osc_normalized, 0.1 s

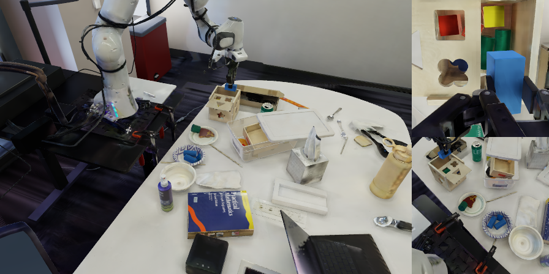R 423 388 187, -1 0 -100, 1 100 0, 31. Camera 733 -928 984, -25 72 -65, 95 33 0

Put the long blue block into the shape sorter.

[0.000, 0.000, -0.011, 0.000, 0.000, 0.000, 0.99]
